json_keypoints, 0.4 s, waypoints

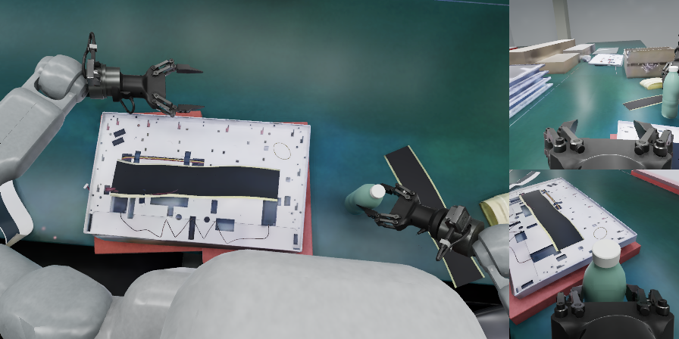R 284 -259 159, 36 68 -64, 88 -47 0, 60. L 477 155 264, 17 -95 -26, -99 -16 -6, 84. Camera 115 -2 1073, 22 2 -97, 9 -100 0
{"right": {"points": [240.7, -339.9, 235.9, 248.6, -240.0, 158.8, 318.8, -277.4, 158.6]}, "left": {"points": [457.5, 269.3, 295.7, 426.0, 147.0, 261.1, 529.0, 163.5, 266.9]}}

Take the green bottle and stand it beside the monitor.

{"right": {"points": [237.9, -339.9, 218.2, 263.4, -249.7, 140.8, 297.5, -267.8, 140.6]}, "left": {"points": [457.6, 274.7, 297.9, 425.9, 152.3, 263.5, 529.6, 169.0, 269.4]}}
